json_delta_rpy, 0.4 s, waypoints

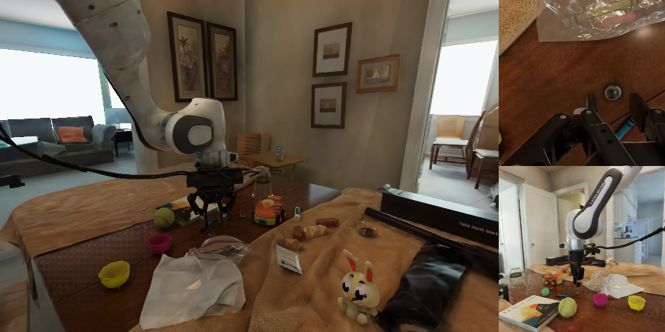R 560 93 48, 2 0 -100, -86 50 -1, 39. Camera 213 -468 385, 63 73 -25, 76 -65 0

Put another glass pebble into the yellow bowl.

{"arm": {"position": {"x": -3.4, "y": 6.7, "z": 4.0}, "rotation": {"roll": 0.3, "pitch": 0.8, "yaw": 0.5}, "grip": 0.43}}
